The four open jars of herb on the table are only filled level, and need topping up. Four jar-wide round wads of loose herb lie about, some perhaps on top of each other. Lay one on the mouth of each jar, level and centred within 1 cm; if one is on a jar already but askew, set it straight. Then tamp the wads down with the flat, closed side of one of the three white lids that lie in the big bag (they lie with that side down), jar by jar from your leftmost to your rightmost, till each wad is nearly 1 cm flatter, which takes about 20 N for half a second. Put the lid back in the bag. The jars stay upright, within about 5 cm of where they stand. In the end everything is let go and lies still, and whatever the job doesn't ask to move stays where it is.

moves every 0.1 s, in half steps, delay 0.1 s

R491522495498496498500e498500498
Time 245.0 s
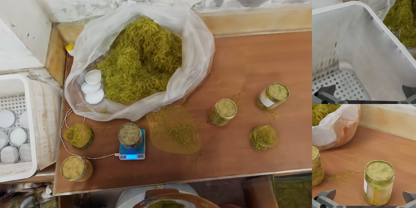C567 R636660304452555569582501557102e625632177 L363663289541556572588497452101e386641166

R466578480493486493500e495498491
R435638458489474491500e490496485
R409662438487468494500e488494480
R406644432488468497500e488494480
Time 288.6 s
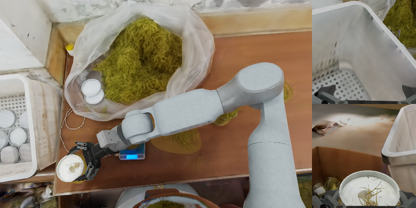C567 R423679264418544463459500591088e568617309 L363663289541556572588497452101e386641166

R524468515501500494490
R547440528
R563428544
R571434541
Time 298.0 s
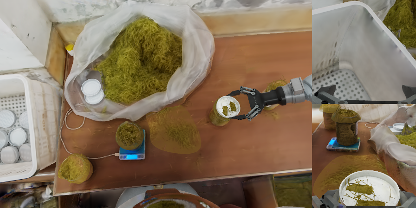C567 R565681320411545494493499600087e638607243 L363663289541556572588497452101e386641166

R510524487495500495490
R510524487495500495490
R510524487495500495490
R510524487495500495490
R505510495495500495490
R500496502495500495490
R500450502497510496490
R500404502498520498490
R498422504504514502490
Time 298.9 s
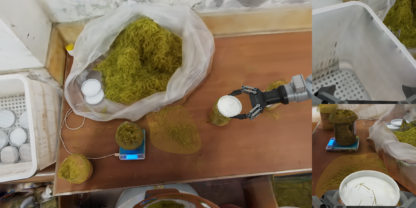C567 R565675320412548497499503600087e639607240 L363663289541556572588497452101e386641166

R492470501
R496500498
hold
hold
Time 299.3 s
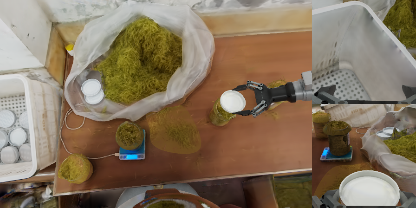C567 R565669320412547501502501600087e640609231 L363663289541556572588497452101e386641166

R553502541502528500490e504510470
R699508616502590500490e506532406
R850522631500636500490e500548357
R752518566498588500490e496534407
R667514515498554500490e493522445
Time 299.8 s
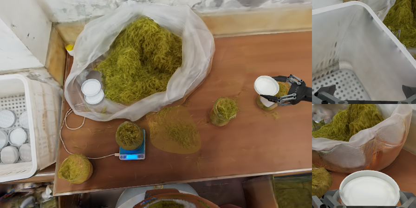C567 R606672338428547552559501581087e641614216 L363663289541556572588497452101e386641166

R577500512500526500490e497510477
R547504498500514502490
hold
hold
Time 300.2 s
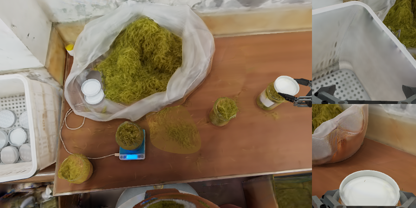C567 R621673340438547563572502569087e640617210 L363663289541556572588497452101e386641166

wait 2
R500520502
R500536500
R502536498
R505530495
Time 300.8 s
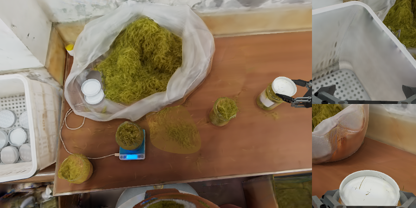C567 R620676340438546563572501570087e640616211 L363663289541556572588497452101e386641166

R503526494
R503528492
R503526492
R505528489
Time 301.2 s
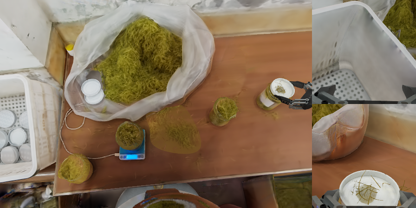C567 R620679340438545564572500570087e640616212 L363663289541556572588497452101e386641166

R506532487
R506536487494500497490
R506538485494500497490
R506540483492500497490
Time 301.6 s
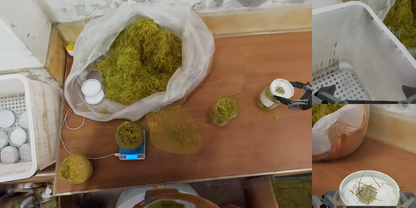C567 R620680340437544564571500570087e640616212 L363663289541556572588497452101e386641166

R506536485492502499490
R506532485492502499490
R506530485494500497490
R506528485494500497490
